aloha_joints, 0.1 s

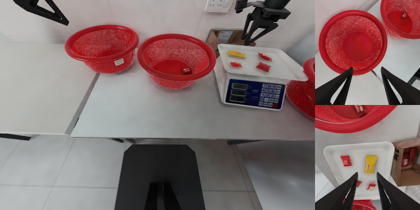R joints -113 43 120 -62 -102 63 79, 625 -329 175, 1 1 -100, 97 -23 1, 45. L joints 81 -61 -54 87 94 -20 -88, 593 331 244, 36 -36 -86, -71 -70 0, 66. Torso joints 160. Base. Camera 221 25 348, 49 0 -87, 1 -100 1
[1.405, -1.072, -0.949, 1.523, 1.644, -0.354, -1.541, 0.66, -1.965, 0.747, 2.099, -1.076, -1.775, 1.092, 1.377, 0.45, 0.160, 0.000, 0.000, 0.000]

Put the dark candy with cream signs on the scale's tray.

[1.405, -1.072, -0.949, 1.523, 1.644, -0.354, -1.541, 0.65, -1.966, 0.725, 2.099, -1.095, -1.775, 1.088, 1.373, 0.46, 0.160, 0.000, 0.000, 0.002]
